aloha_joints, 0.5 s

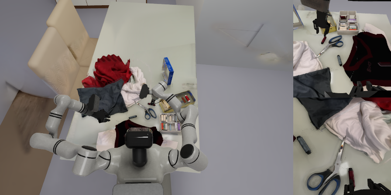R joints 67 105 -102 -60 -135 -87 147, 465 -83 67, 25 11 -96, 93 -30 21, 39. L joints -24 -64 92 88 73 93 -111, 291 214 162, 0 -57 -82, -100 0 0, 16. Camera -130 -32 1221, 47 -1 -88, -2 -100 0
[-0.423, -1.117, 1.604, 1.532, 1.282, 1.619, -1.930, 0.25, 1.174, 1.825, -1.780, -1.044, -2.358, -1.527, 2.571, 0.64]

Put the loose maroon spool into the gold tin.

[-0.423, -1.117, 1.604, 1.532, 1.282, 1.619, -1.930, 0.26, 1.152, 1.873, -1.807, -0.993, -2.385, -1.446, 2.547, 0.64]
